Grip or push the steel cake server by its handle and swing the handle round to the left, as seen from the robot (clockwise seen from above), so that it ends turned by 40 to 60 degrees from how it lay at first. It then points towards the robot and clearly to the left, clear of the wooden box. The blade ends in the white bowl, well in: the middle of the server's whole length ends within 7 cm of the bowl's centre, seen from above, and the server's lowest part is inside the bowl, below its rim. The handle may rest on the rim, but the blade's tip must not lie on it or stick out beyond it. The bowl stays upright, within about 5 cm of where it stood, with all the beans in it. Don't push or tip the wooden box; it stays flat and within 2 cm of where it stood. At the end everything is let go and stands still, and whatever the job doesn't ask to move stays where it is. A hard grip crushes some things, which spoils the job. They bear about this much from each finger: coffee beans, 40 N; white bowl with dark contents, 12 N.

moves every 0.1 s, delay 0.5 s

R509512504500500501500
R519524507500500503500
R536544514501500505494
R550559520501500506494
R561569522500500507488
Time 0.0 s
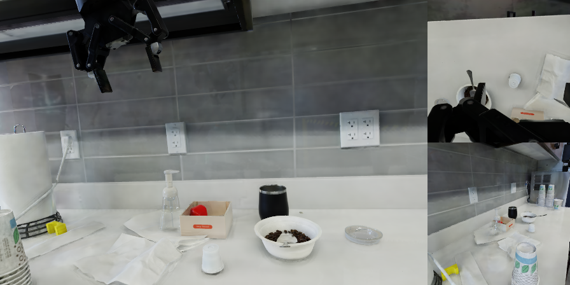C506 R470487352525597496406525523084e403436247

R565573524499500508493
R567573524498500508486
R568572525498500507492
R570571526498500507487
R572569527498500507493
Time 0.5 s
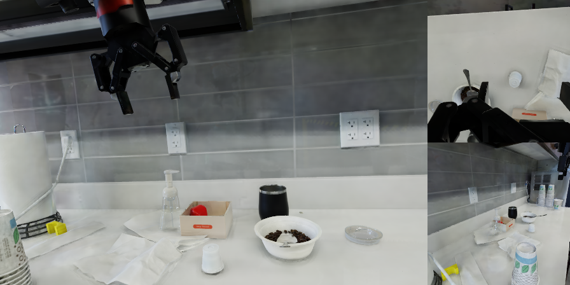C506 R478498356520598499405520524077e407432251

R573568529498500507490
R574569532499500508500
R570565532499500507500
R566561531499499506500
R554548527499499503500
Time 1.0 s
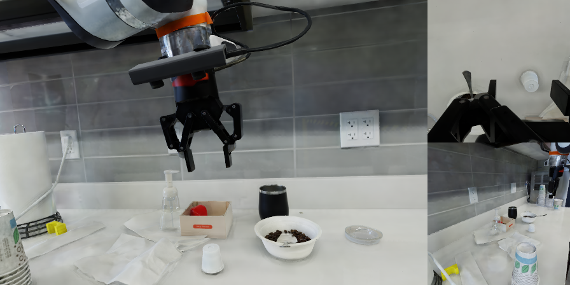C506 R499524363510599500404510526058e423420274

R544536523
R530521516
R520509511
R513501506
R509498504
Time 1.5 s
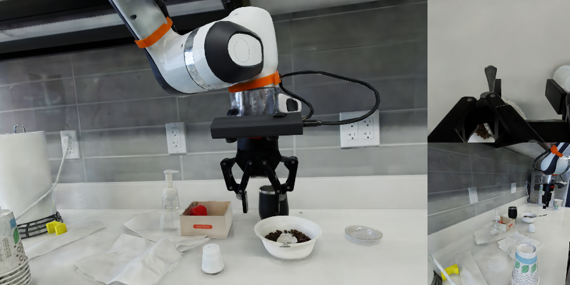C506 R520547370500600500404500527051e442419304

R507498503
R507498502
R506499502
R505500501
R503501501
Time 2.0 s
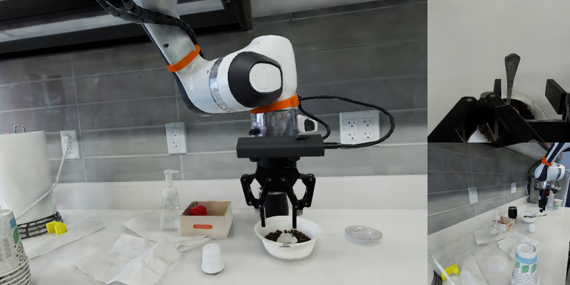C506 R528555374500600498403500526051e450423316

R501502501
hold
hold
hold
hold
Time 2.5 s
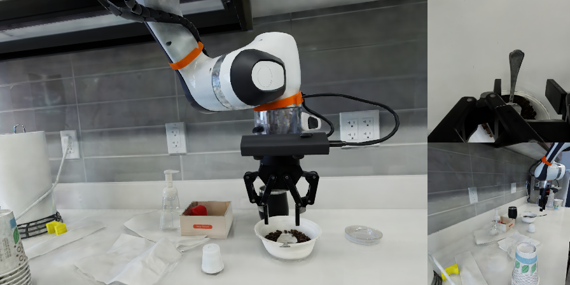C506 R529554375500600500403500526051e450423316

hold
hold
hold
hold
hold
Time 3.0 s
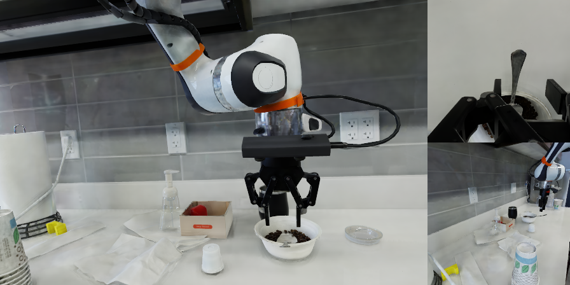C506 R530555375500600499403500526051e451424317

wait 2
R500510499
R502520497
R503528496
R503534495
R502530495
R501524496
R501514496
R501507497
R501502497
R500500498
R500500498500501500460
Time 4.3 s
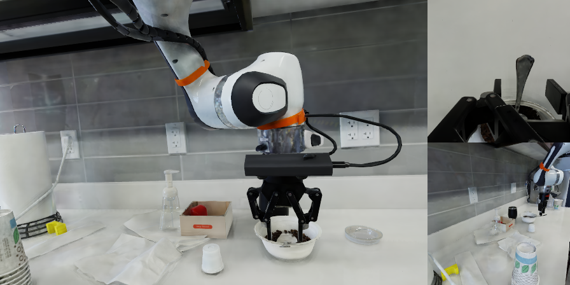C506 R531563375500600499403500526051e453426322

R500500498500501500460
R500500498500501500460
R500500498500500500462
R499500499500500500470
R499500499500500500479
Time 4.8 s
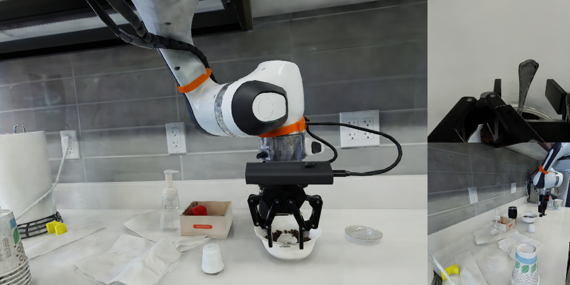C506 R531566375500600499403500526049e454427323

R499500499500500500486
R499500499500500500486
R499500499500500500486
hold
hold
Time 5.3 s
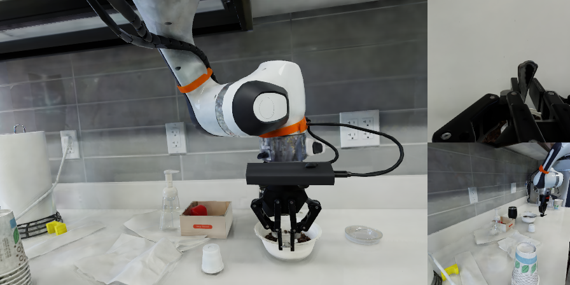C506 R531566374500600499404500526015e455427323

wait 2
R498493497
R498486494
R494482494500503500490
R491479493500506500490
R483482497499514501490
R476487501499521501490
R468491509498528501490
R463494515498533501490
R463495521498537501490
R465495525498540500490
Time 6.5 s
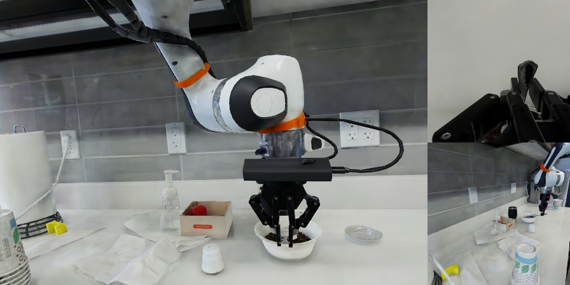C506 R530563374500600501405500530014e453426321

R471495526498539500490
R475495527498538499490
R483497524498532499490
R490499521498527499490
R499504515498518499490
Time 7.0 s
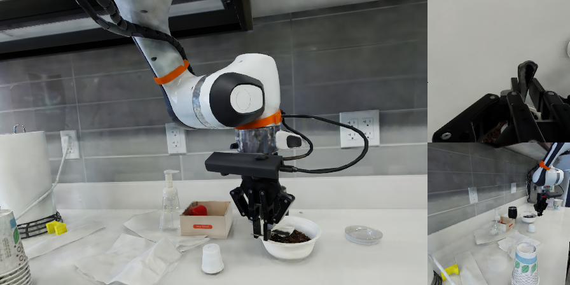C506 R519561380499600501422498562014e449424319

R506509511498511499490
R510513508498506499490
R511515508498504499490
R510512508498503500490
R508508508
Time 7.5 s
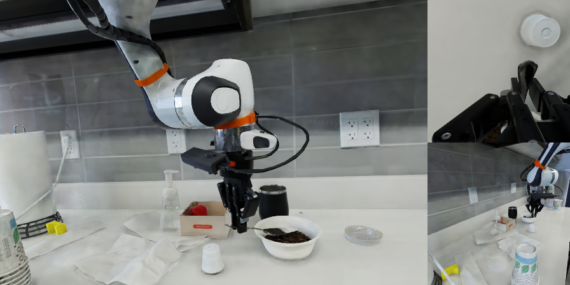C506 R509561388499600501451498587014e446424320

R507505507
R506502507
R505502506
R505501506
R504502505
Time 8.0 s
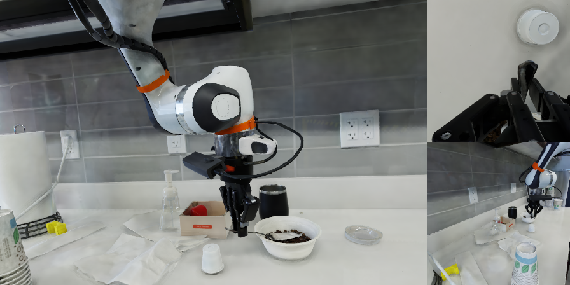C506 R510564389500600500458500591014e447425323

R502502503
hold
hold
R498499499
R497499498
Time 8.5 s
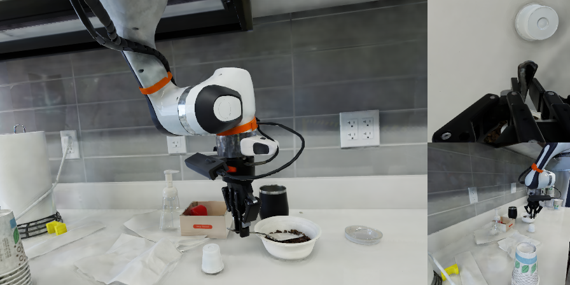C506 R511565391500600500459500591014e447426325

R498499498
R498499498
R498500498
R498500498
R498500498
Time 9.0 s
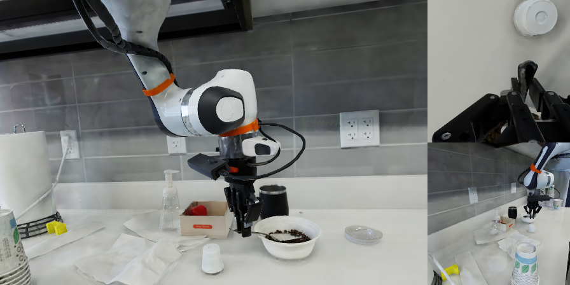C506 R512565392500600500460500592014e448427326

R498500498
R499500498
R499500499
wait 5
R499499499500500500526
R499499499500500500526
R499499499500500500526
R500498501501500499517
R501497502501500499509
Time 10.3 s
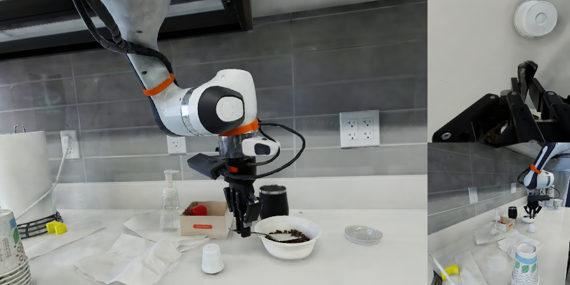C506 R512565392499600499460500592014e448427326

R502497502
R502498501
R502499501
hold
hold
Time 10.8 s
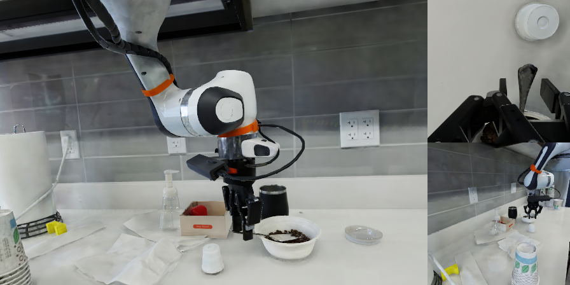C506 R511566391499600499460501592040e448427326

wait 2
R501491500500499499510
R501481500500499499510
R501463500500499500507
R500449498
R499445496
R499446496
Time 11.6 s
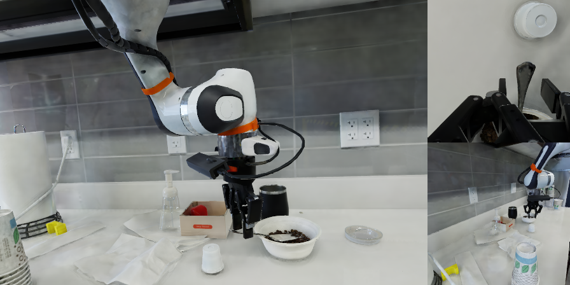C506 R511565391499600499460500592042e447426325

R500462496
R500479496
R501492496497500500500
R502499496496500500500
R502501496496500500500
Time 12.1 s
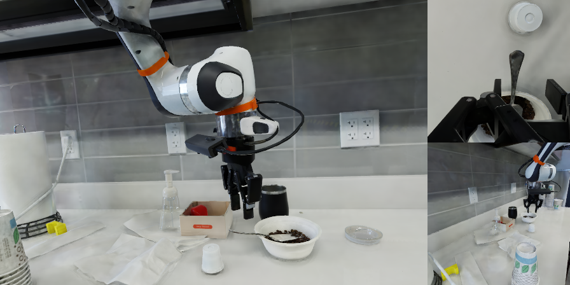C506 R511553392500600502460498592051e445423319

R502501496496499500500
R503500498497499500500
R503500500
R504500502
R503501502
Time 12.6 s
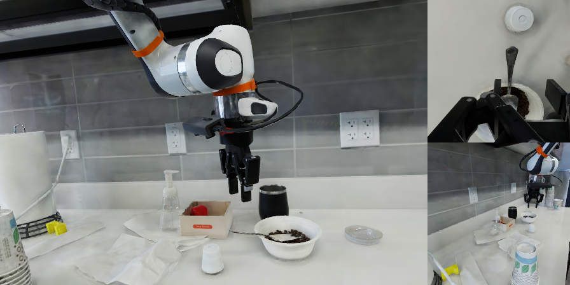C506 R511545392499600503460497592051e443421313

R502501502
R501502501
hold
hold
hold
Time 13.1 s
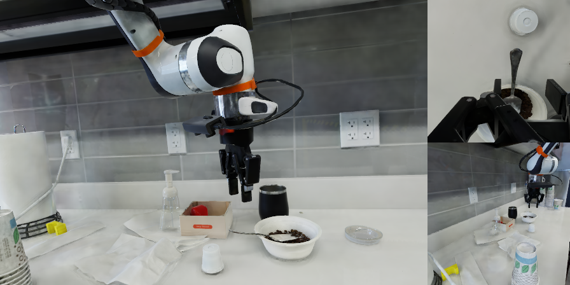C506 R511545391499600500460500592051e443421313

hold
hold
hold
hold
hold
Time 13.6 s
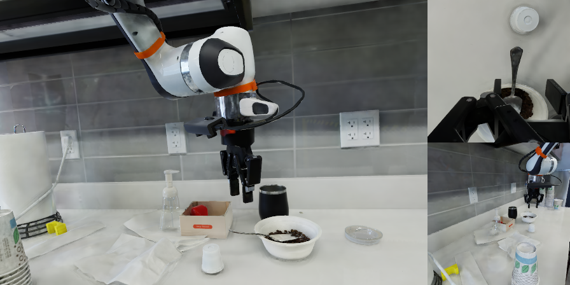C506 R512545391499600499460500592051e443421314

hold
hold
hold
hold
hold
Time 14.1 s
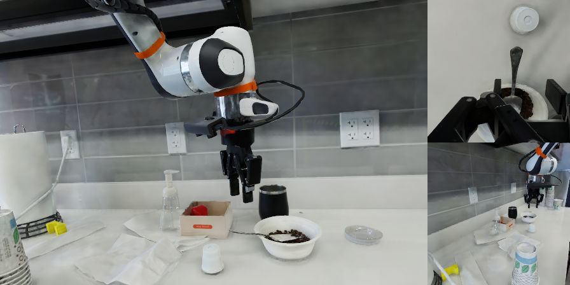C506 R512545391499600499460500592051e443421314

hold
hold
hold
hold
hold
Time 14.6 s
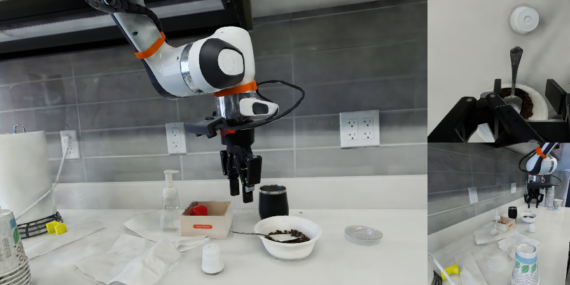C506 R512545391499600499460500592051e443421314

done
